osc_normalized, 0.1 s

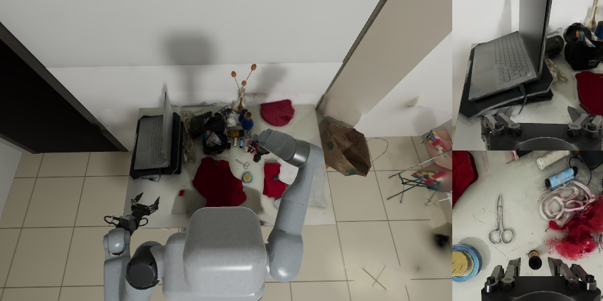R 540 -230 48, 4 7 -100, 84 -55 0, 44. L 293 336 204, 79 -21 -58, -24 -97 2, 89. Camera 32 -44 1400, 38 0 -92, -2 -100 -1

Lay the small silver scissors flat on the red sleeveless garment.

[-0.005, 0.030, 0.080, 0.000, 0.000, 0.000, -0.02, 0.000, 0.000, 0.000, 0.000, 0.000, 0.000, -1.00]
